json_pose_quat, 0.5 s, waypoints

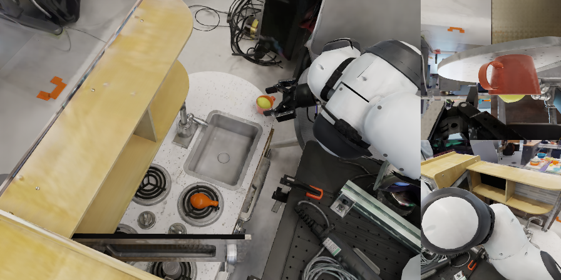R 515 -415 39, 84 25 -48, -27 96 1, 88. Camera 377 313 1044, 21 -45 -87, -91 -42 0
{"arm": {"position": [0.515, -0.415, 0.039], "rotation": [0.503, -0.116, 0.853, 0.076], "gripper": 0.088}}

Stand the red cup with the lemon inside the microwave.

{"arm": {"position": [0.516, -0.420, 0.031], "rotation": [0.499, -0.123, 0.855, 0.076]}}
